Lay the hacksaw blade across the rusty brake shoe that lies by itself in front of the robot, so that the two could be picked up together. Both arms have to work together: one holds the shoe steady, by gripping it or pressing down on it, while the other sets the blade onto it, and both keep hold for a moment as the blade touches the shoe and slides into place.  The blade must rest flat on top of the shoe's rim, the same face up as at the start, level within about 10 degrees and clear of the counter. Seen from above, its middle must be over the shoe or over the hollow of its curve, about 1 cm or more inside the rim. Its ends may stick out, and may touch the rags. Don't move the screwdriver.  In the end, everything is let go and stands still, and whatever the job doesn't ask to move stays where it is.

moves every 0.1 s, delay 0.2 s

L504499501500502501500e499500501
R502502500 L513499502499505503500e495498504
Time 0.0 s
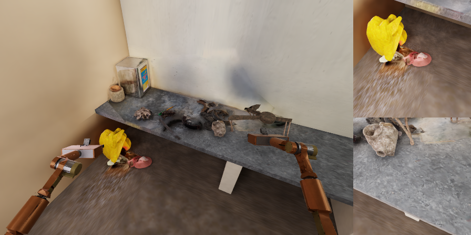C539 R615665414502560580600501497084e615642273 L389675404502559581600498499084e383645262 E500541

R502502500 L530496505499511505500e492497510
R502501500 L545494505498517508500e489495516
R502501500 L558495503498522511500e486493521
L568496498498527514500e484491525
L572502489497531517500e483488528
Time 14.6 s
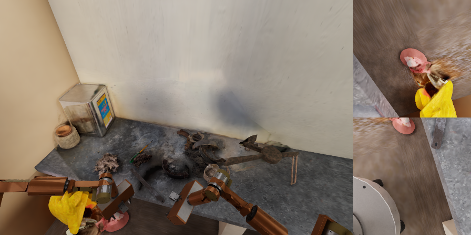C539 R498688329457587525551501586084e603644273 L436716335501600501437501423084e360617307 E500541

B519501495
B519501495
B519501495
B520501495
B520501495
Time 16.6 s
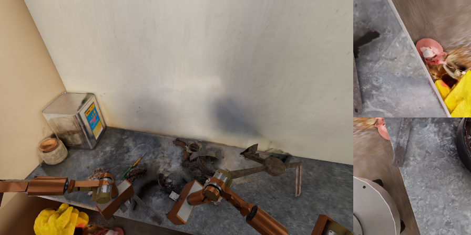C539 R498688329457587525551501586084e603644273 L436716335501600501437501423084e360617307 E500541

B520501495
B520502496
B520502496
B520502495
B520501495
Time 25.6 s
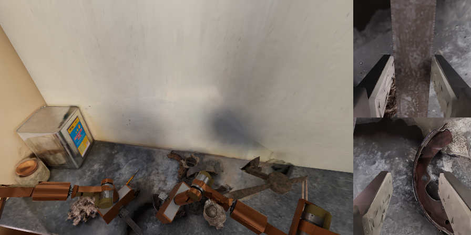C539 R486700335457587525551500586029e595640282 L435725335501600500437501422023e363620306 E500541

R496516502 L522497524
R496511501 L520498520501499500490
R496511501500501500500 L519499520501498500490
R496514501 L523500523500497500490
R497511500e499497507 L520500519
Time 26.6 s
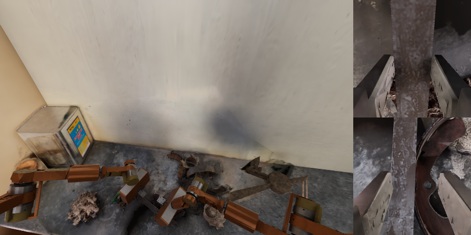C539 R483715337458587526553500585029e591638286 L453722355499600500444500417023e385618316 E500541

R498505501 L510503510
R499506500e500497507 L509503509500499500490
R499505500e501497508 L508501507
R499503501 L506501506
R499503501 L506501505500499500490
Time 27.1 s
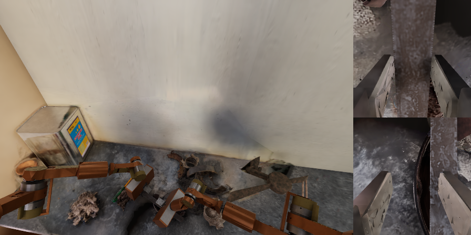C539 R482718336458587526552500585029e590638286 L458723360500600501446501416023e392617318 E500541

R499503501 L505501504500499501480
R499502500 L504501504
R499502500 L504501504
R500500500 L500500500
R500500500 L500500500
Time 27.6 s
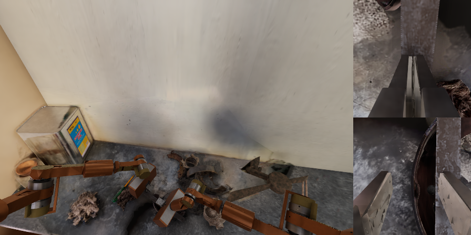C539 R482719337458587526553500585029e589637287 L460724363499600501446500416000e397617319 E500541

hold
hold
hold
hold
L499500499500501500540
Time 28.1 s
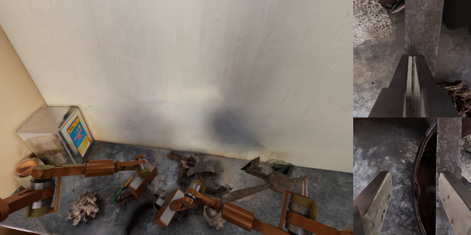C539 R482719337458587526553500585029e589637287 L461723363499600501446500416000e398617319 E500541

L499500497500501500540
L498500497500501500528
L498501497500502500505
L498503498
L499505498
L500504499
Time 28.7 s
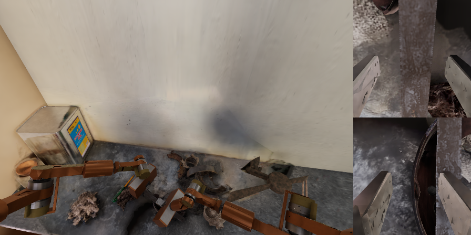C539 R482719337458587526553500585029e589637287 L461724362499600501445501417044e397617319 E500541

L500504500
L500505500
L500505499
L500504499
L500505500
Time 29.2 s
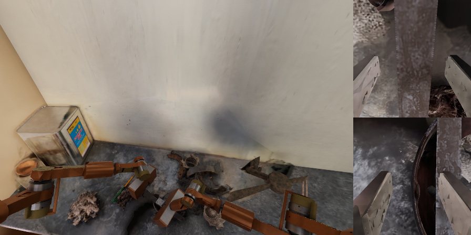C539 R482719338458587526553500585029e589637287 L460726362499600502444501417044e397618318 E500541

L499504500
hold
hold
hold
hold
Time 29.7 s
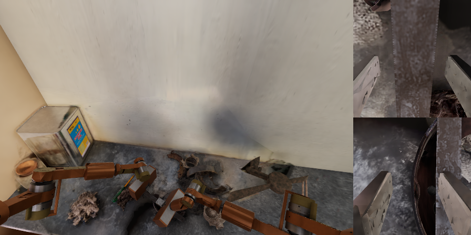C539 R482719338458587526553500585029e589637287 L460727362499600502444501417044e398618318 E500541

L500500500500500500460
L500500500500500500460
L500500500500500500476
L500500500500500500478
L500500500500500500478
L500500500500500500478
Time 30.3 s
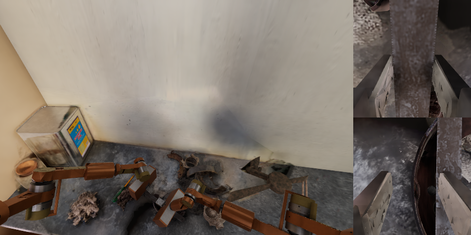C539 R482719338458587526553500585029e589637287 L460728362499600502444501417023e398618318 E500541

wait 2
L500496500
L500492500
L501492501500499499490
L500494502500498499490
L501497502500497500490
L501499502
hold
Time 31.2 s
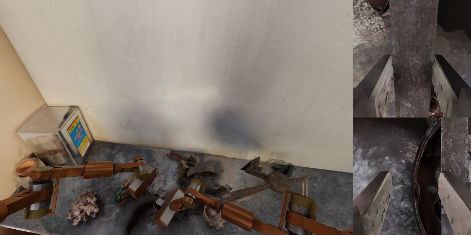C539 R482719338458587526553500585029e589637287 L461725362500600501446501416023e396617318 E500541

hold
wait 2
R500502500
R500505500
R500506499
R499503500
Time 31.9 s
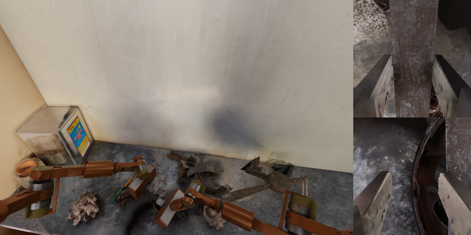C539 R482720338458587526553500585029e589637287 L460725363500600501447501415023e397617318 E500541

R499503500
R500505499 L500500501
R500505499500499500500
R499503500e500498504
R499503500
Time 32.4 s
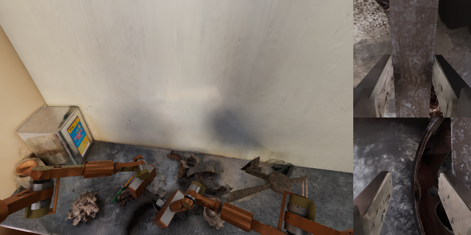C539 R482722337458587526552500585029e588637287 L460725363500600502447501415023e397617318 E500541

R500504501
R501506500
R500504500
R500503500
R500504500
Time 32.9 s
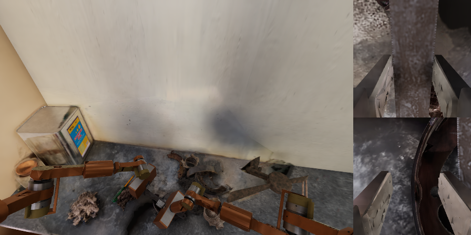C539 R482724338458587526552500585029e588637288 L460725363500600502447501415023e397617318 E500541

R500506499
R500503499
R500503500
R500505500
R500505500
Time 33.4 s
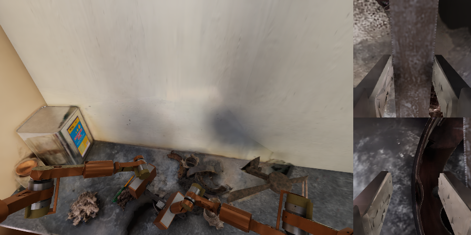C539 R482726338458587526552500585029e587637287 L460725363500600502447501415023e397617318 E500541

R500503500
R499503500
R499504500
R500503500
hold
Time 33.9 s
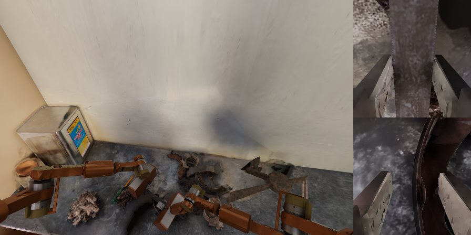C539 R482729337458587526552500585029e586637287 L460725363500600502447501415023e397617318 E500541

hold
hold
R500500500500500500471 L500501498500499500490
R500500500500500500471 L499502497
R500500500500500500490 L499502497
